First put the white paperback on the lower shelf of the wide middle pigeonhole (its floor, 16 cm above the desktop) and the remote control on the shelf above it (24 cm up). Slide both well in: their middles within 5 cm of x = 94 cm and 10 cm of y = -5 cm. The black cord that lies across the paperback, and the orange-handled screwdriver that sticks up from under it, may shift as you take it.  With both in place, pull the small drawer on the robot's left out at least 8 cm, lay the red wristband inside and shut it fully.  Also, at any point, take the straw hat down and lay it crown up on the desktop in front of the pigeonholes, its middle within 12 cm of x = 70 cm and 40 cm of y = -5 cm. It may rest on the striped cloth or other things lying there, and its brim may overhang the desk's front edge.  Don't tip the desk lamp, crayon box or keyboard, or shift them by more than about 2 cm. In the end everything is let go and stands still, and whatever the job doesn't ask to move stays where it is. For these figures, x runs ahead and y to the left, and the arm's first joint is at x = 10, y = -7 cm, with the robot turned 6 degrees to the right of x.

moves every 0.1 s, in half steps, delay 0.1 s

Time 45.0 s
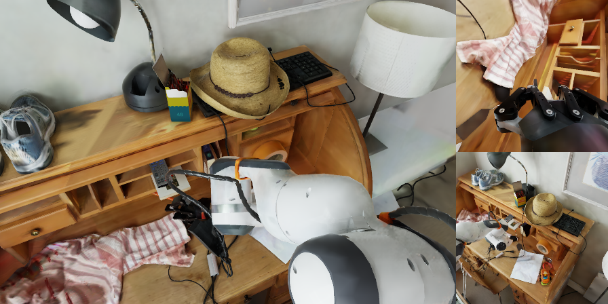C548 R454705373418552525450414513040e541592282

R414478426507478428500
R399478436514476429500
R394478448519474435500
R425480466518482454500
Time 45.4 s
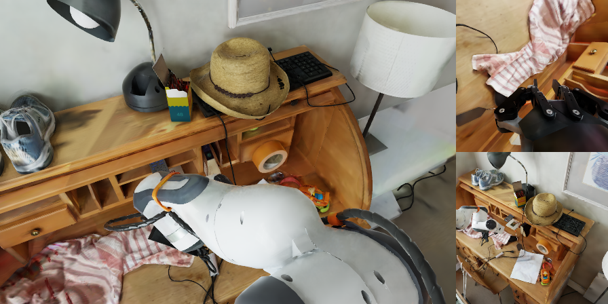C548 R440703362440578516421438503040e525584273

R426480472518484458500
R454484486515490469500
R438486486517486464500
R446484493513488474500
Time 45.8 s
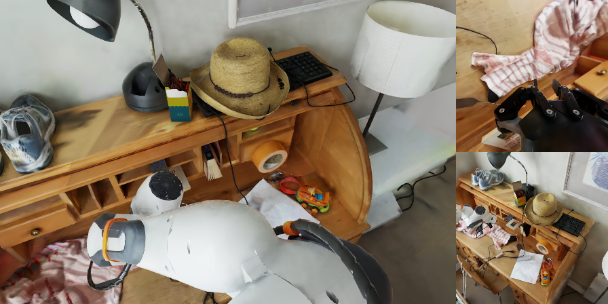C548 R429703356457589517410458490040e514583268

R420480482515482465500
R398482476517478459500
R377482474521474455500
R356486478526476463500
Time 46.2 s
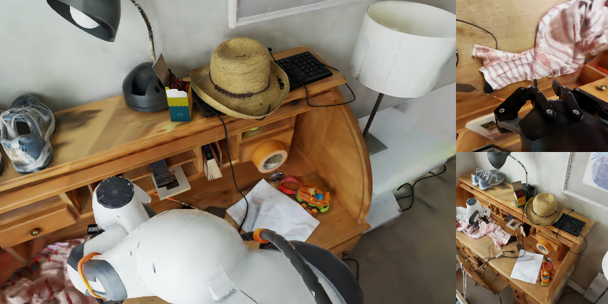C548 R418701351473594522405478478040e506584266

R347494487529476470500
R344504503533478482500
R341510513535478493500
R338514520538480502500
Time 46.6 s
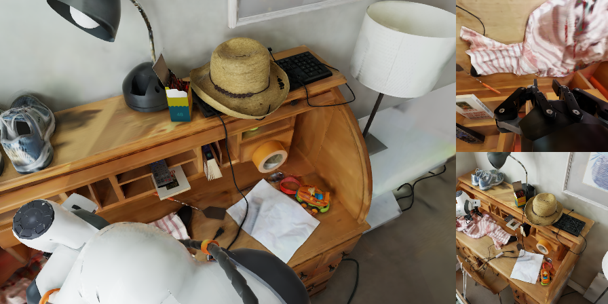C548 R397699346482592534407495463040e495588264

R331512524541478512500
R337512527540480515500
R344514528535480515500
R379512534526486511500
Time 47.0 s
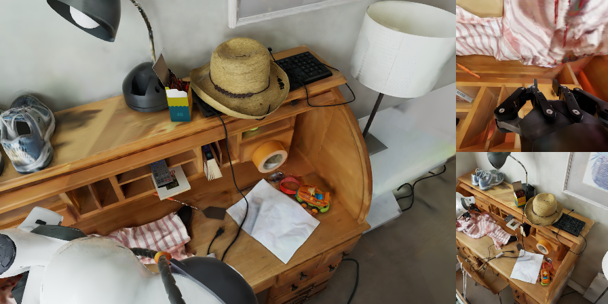C548 R377700348475584548411499454040e483596264

R407510539518490508500
R431508544512494505500
R443508547509494504500
R455504534506494503500
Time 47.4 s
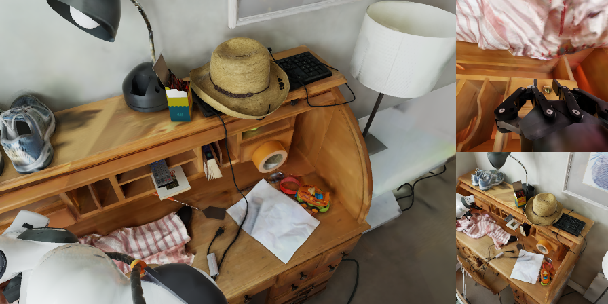C548 R367702352471579553412500452040e476603266

R463504520504494503500
R470502512503494501500
R473500505503494501500
R474498503503494501500
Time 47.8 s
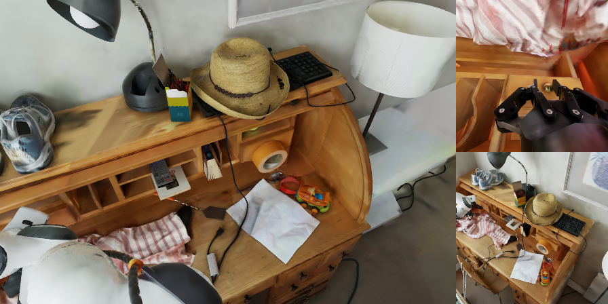C548 R365703355470578554412500452040e474606267

R477498503503494501500
R479500503503494501500
R484502500
R489504497
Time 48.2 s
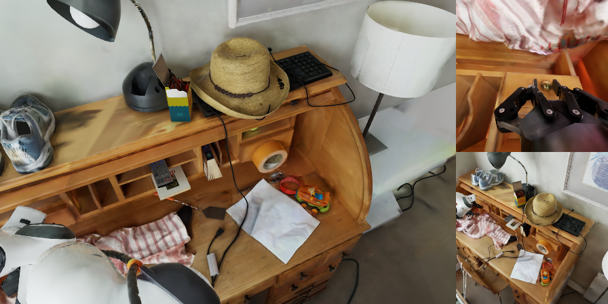C548 R363702356469578555413500451040e474607267

R495502496
R498500496
R501498497
R504498498
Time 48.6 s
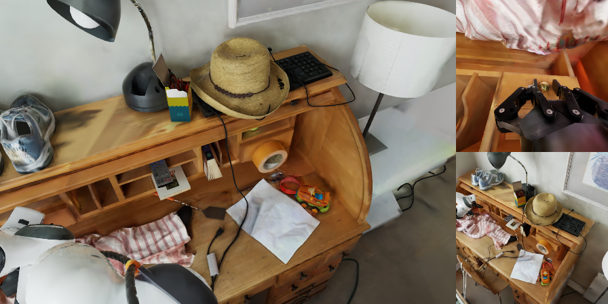C548 R362703356468578554414500450040e473608268

R504498500
R504498500
R504498500
R504498498
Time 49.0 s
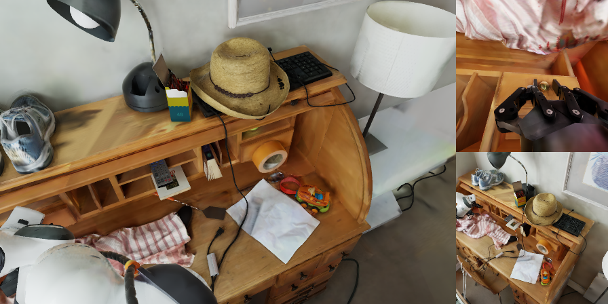C548 R362703356468577555414500450040e473608267

R504498498
R503500496
R504500498
R504500498499500498460
R504500498499500498460
R504500498499500498464
R504500498499500498474
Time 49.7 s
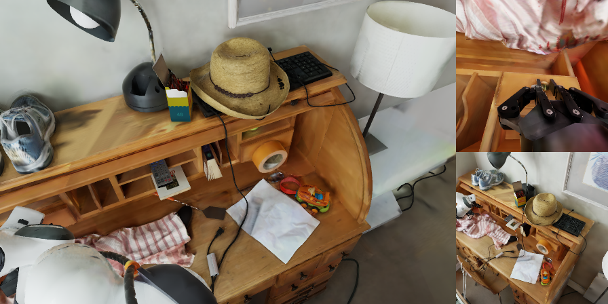C548 R362703356468577555414500450025e473608267

R503500496500500500478
R503500496500500500478
R503500496500500500478
R503500496
R503500496
R503500496
R503500496
R503500496
R503500496
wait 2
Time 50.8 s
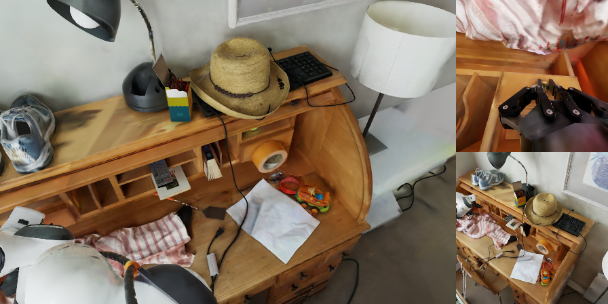C548 R362703356468578555414500450023e473608267

hold
hold
R508500482
R518500463
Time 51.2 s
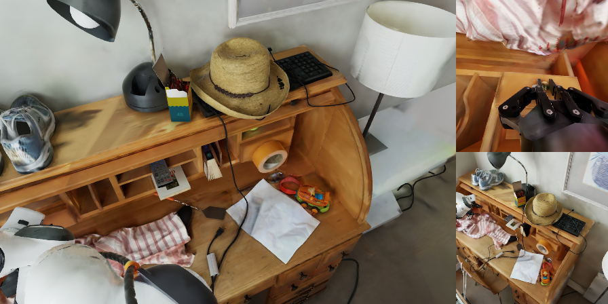C548 R362703355468578554414500450023e473607267

R525500445
R530500434
R533500430
R533500430
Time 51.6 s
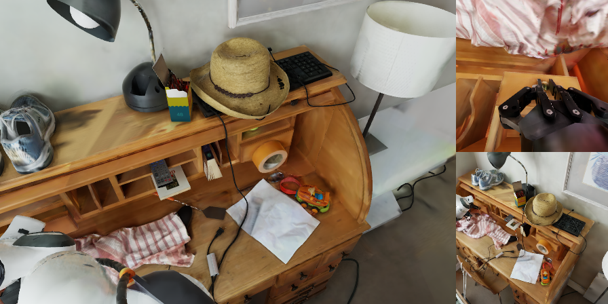C548 R365703349468577555414501449023e474603263

R531498435
R528498439
R525498445
R522498452
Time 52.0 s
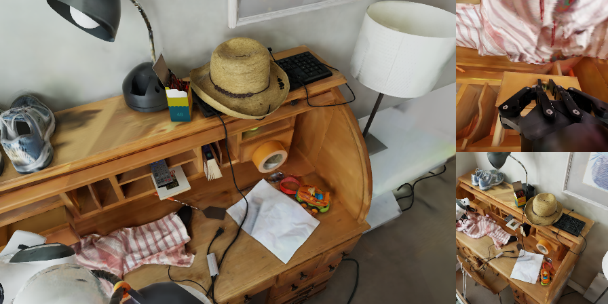C548 R369703340468577555414501449023e476598257

R517498461
R515498469
R510498481
R504498491
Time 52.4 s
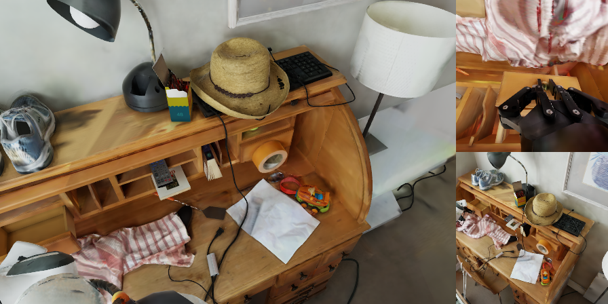C548 R372703333468578554414501449023e478595254

hold
hold
R498498505
R498498505
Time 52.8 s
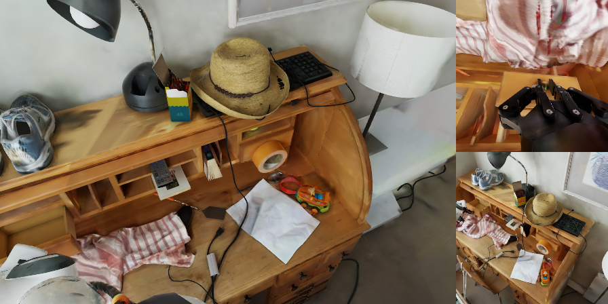C548 R373703332468578554414501449023e478594253

R498498505
R498498505
R498498505
R498498505
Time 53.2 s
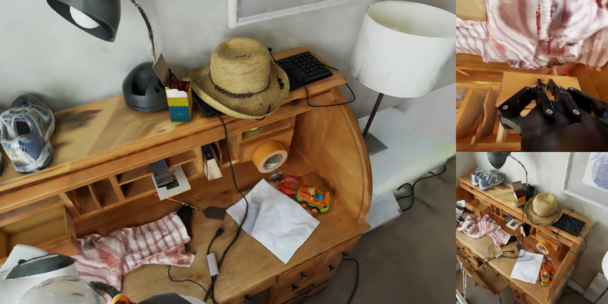C548 R373703332468578554414501449023e478594253

R498498505
R498498505
R498498505
R500498500500500500520
R503498496500500500520
R503498496500500500519
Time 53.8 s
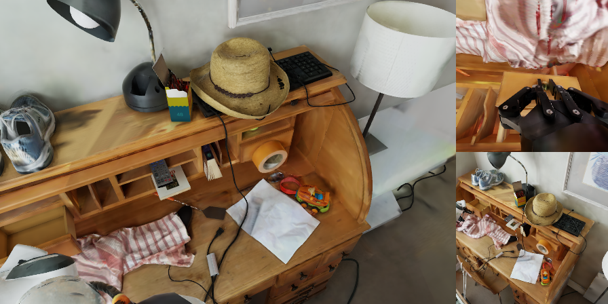C548 R373703332468578555414500450027e478594253

R501500493500498500511
R499500489
R496500488
R496500488
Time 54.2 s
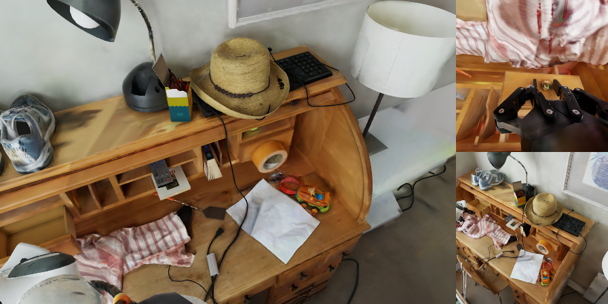C548 R373703333469577555413500451042e478594253

R496500488
R498500488
R499500489
R499498494
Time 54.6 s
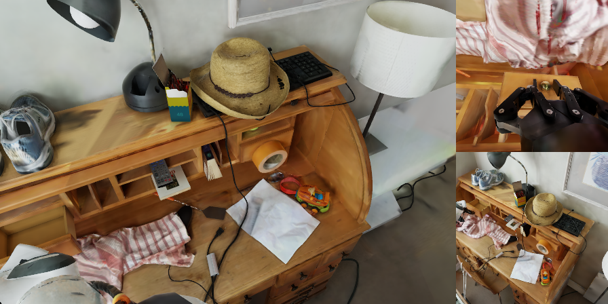C548 R373703332468577555413499450042e478594253

hold
hold
hold
hold
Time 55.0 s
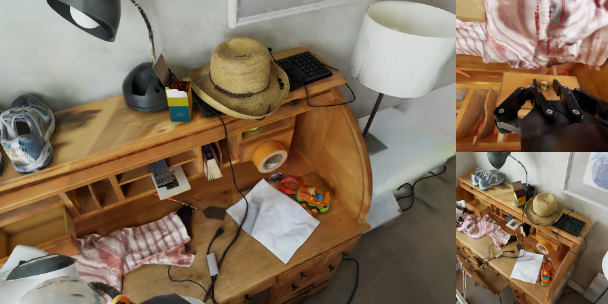C548 R373702332468577554414499450042e479594253

hold
hold
R515500478483494489500
R532498453465488478500
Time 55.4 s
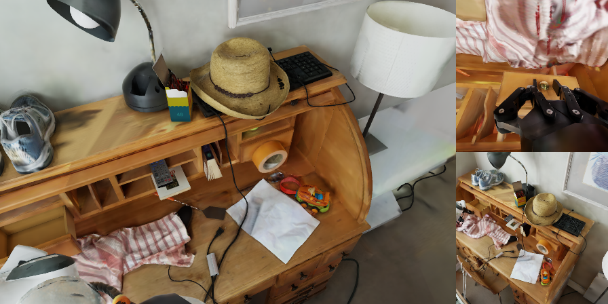C548 R373703331468578554414500449042e479593253

R573498472464494476500
R611494499469500480500
R642498530477510487494
R658506544483516489494
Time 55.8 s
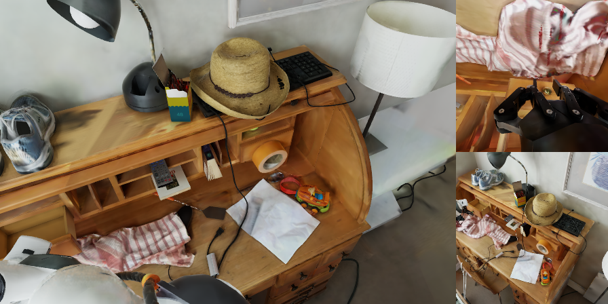C548 R381702329473588540416499446041e487589257

R663510548484518491493
R659508546485520492500
R654506544485520492495
R652504545485520494500
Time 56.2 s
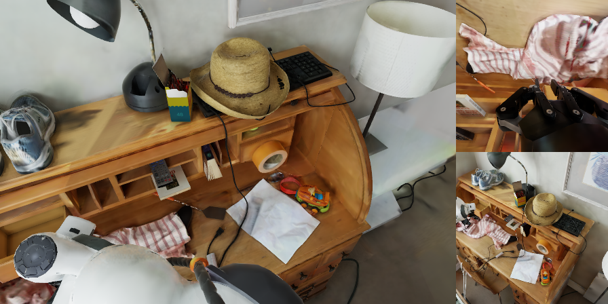C548 R404704338481591536412500453033e496584259

R650504546484520495495
R650504546484520495500
R650504546486520496495
R647504545488518495500
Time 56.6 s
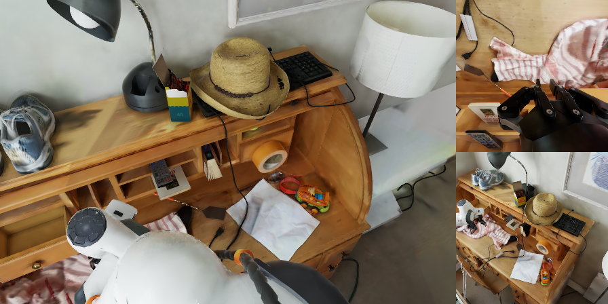C548 R427705347486594532408499461027e504581259

R648506542488518495495
R647506541489516497500
R649508540492514498500
R650508541492514498500
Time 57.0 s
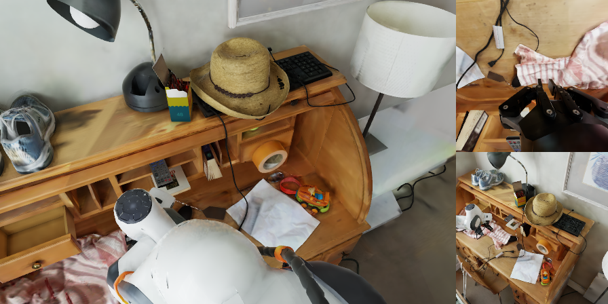C548 R450707354490595528405500468022e511579259

R649510540495512498500
R647510541497510499500
R647512541498508501500
R647512541502508504500
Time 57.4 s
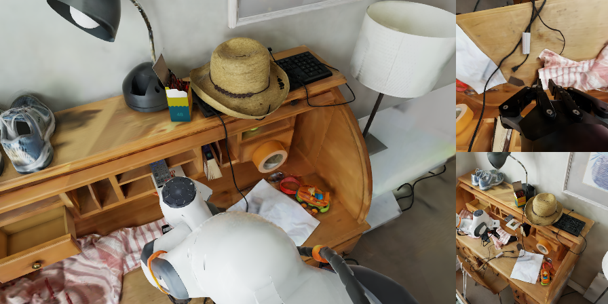C548 R473709360494596526404501472022e517578260

R647514541505506504500
R648514538506504503500
R648516538506504503500
R649516540506504503500
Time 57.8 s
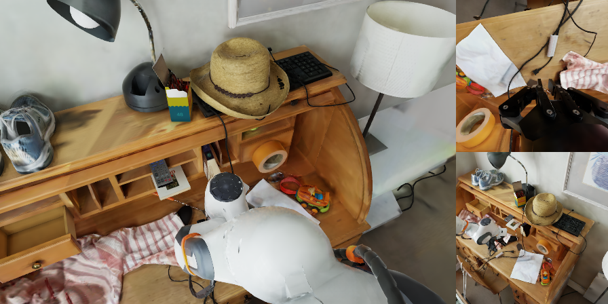C548 R496711365494596526403501474022e522578261

R648518542506502503500
R646522543508502502500
R642526548508502502500
R642530552508502502500
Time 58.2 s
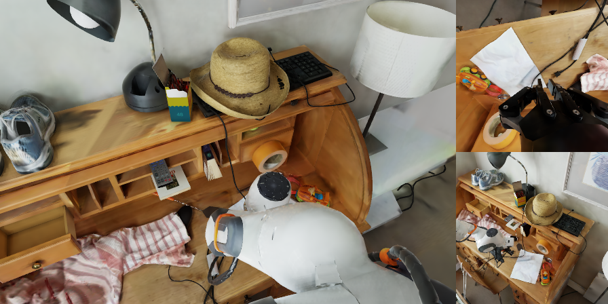C548 R520713368493595529403501474022e527578263

R630534568509502504500
R621538585509502504500
R602544608509504504500
R587552626510504506500
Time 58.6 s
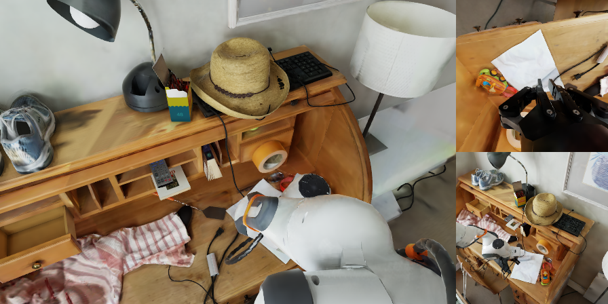C548 R540716373492594532404501474022e533581268

R564560647512504505500
R549566662513504507500
R538572675513504507500
R534576684515504508500
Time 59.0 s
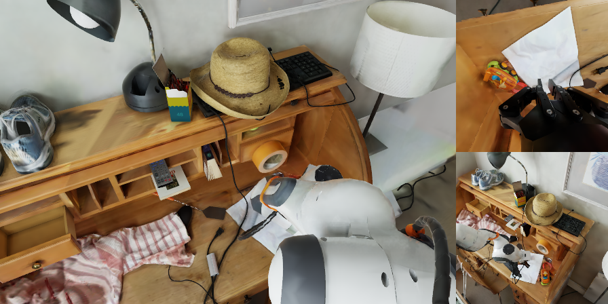C548 R550721389492593536404501474022e538590280

R531578688515504508500
R532580690515504508500
R525564643511504508500
R518548597506504506500
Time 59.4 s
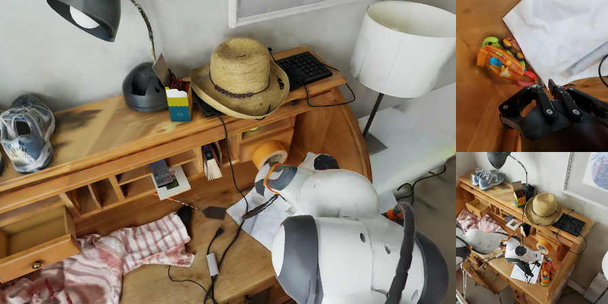C548 R553729411491590542404502474022e542603293

R511532558503504505500
R507518535
R504512525
R503512519
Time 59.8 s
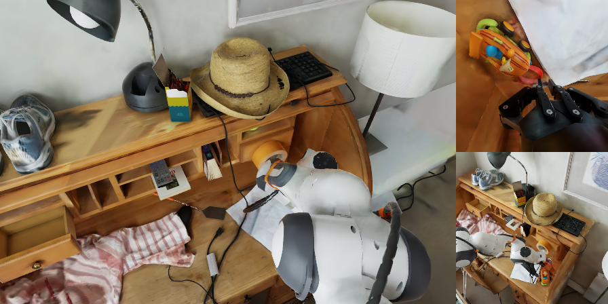C548 R555732418490589544403502475022e543611298

R503514514
R506512511
R506508506
R504504503
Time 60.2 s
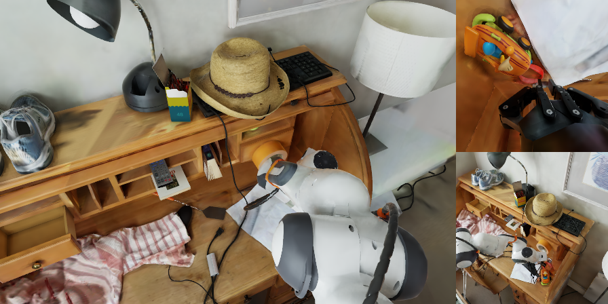C548 R555734420489589544403501475022e543613299

hold
R499496498
R498496496
R498496496
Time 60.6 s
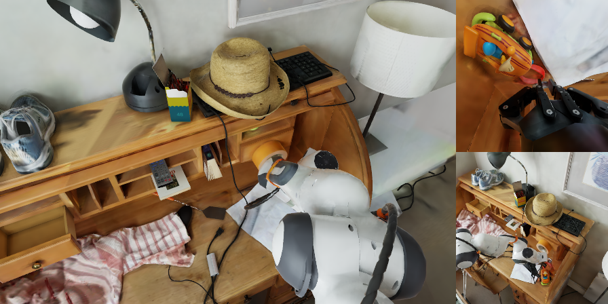C548 R555734421489589544403500476022e544614300

R498498496
R498498496
R498498496
R498498496
R498498496
R495512512
R490528528
R488542536
R490552544
R495556537
R498554530
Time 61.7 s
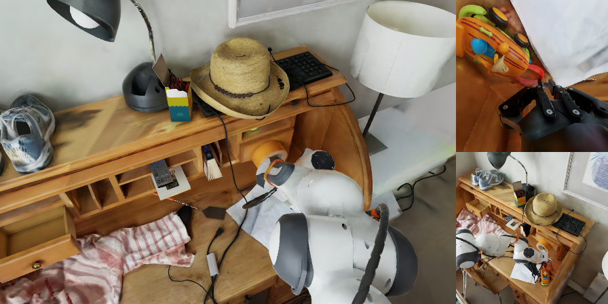C548 R553738423488589543403499476022e543617302

R503550526
R505544522
R504532520
R504526516
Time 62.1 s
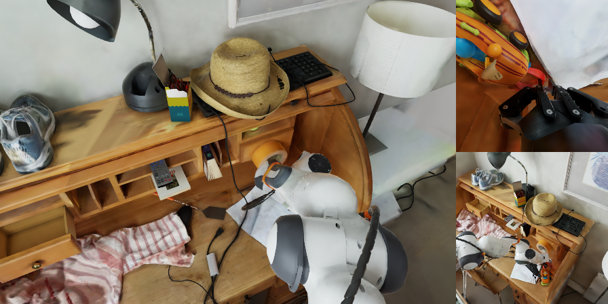C548 R553744425488589543403499476022e543623304

R502522512
R502514512
R502510512
R504508512
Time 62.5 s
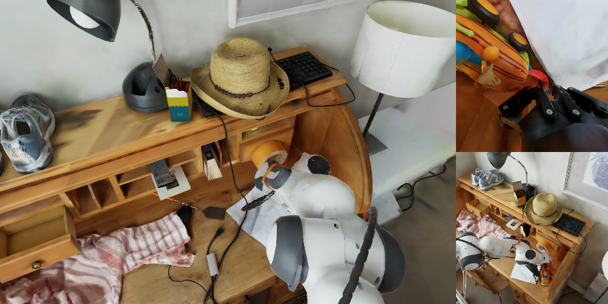C548 R553746426488589543403498476022e543624305

R504508512
R504508507
R505506504
R504502503
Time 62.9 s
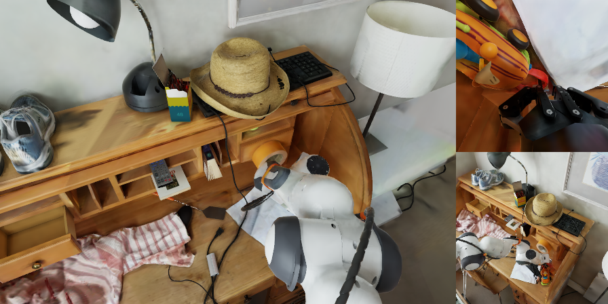C548 R553747427488589543403499476022e543626306

R504498503
hold
hold
hold
